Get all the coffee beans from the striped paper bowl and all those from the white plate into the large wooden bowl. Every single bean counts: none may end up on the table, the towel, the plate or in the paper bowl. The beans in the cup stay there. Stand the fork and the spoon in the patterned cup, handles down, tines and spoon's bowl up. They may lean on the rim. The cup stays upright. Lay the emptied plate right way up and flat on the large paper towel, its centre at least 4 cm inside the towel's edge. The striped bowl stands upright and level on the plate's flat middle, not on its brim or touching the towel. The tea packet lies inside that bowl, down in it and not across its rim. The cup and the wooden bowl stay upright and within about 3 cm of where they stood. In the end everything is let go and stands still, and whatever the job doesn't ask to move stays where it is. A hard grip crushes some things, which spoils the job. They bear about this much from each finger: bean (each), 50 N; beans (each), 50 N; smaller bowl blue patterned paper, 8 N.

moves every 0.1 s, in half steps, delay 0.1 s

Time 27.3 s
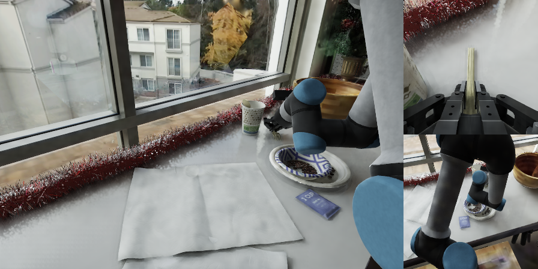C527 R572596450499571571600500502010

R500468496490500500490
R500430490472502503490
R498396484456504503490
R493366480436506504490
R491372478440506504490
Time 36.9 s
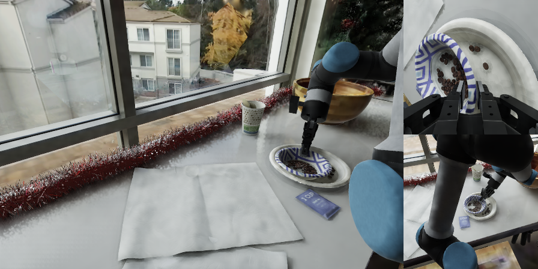C527 R580593399470577444535564568017

R498510494
R498508496
R498506498
R498506498
R498504498
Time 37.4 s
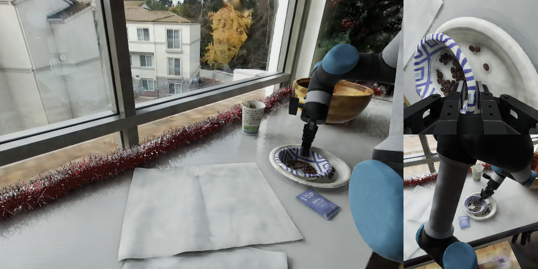C527 R580594398470577443535564568017

hold
hold
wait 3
R502498502500500500493
R502498502500500500493
R502498502500500500493
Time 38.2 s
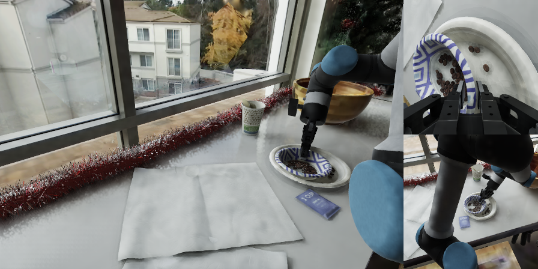C527 R580595398470576443535565568017

hold
hold
hold
hold
hold
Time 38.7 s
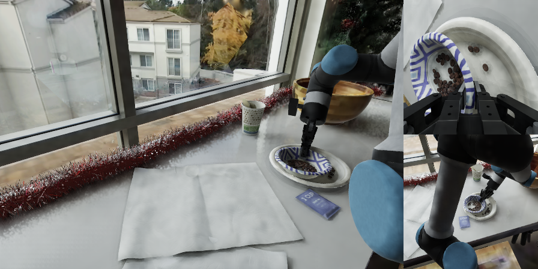C527 R580594398470576443535565568010

hold
R500496500
R500490500
R500476504500496500500
R502460510502492500500
R507438528502480500500
R511420544504468500500
R518400571504450500500
R525386595506434500500
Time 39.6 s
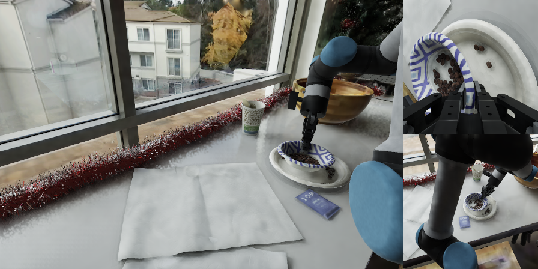C527 R581588401474576441530565570010

R534378623506416500500
R538376645506402500500
R543380665506390500500
R545386679506384500500
R548392689506380500500
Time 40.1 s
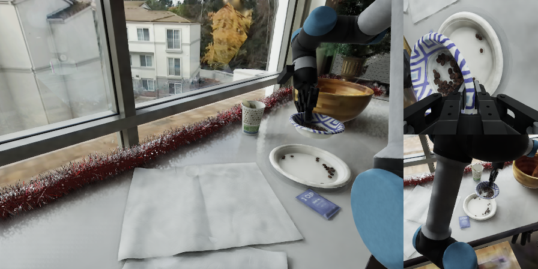C527 R587571420501579438497562579010

R550398695506378500500
R550406701508376500500
R550410705508376500500
R550418709506376500500
R550426713506376500500
